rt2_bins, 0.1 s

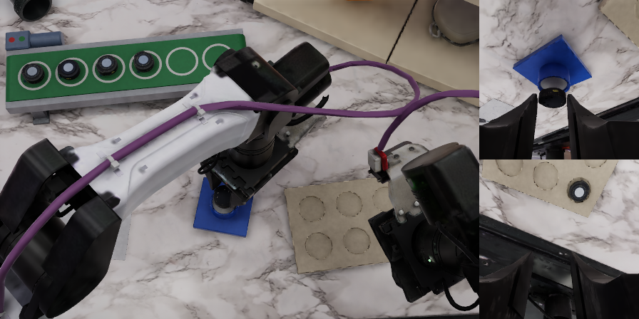R 171 -197 117, 28 17 -95, 51 -86 0, 43. L 278 29 59, -1 0 -100, -69 -72 1, 30. Camera 23 18 853, 35 0 -94, 3 -100 1

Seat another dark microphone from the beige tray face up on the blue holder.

0 128 128 128 128 128 128 125 128 128 128 128 128 128 255
